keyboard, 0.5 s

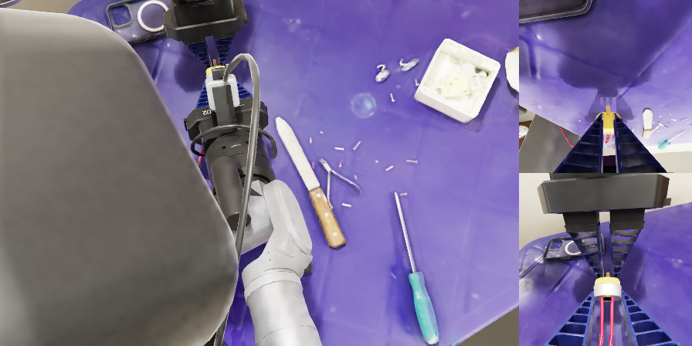R -65 962 299, -22 47 85, 97 5 23, 34. L -71 963 328, 8 91 -42, 98 0 18, 14. Camera 1028, 0 99 16, 100 0 0

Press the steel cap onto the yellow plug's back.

R> z16 L> a1 s2 x14
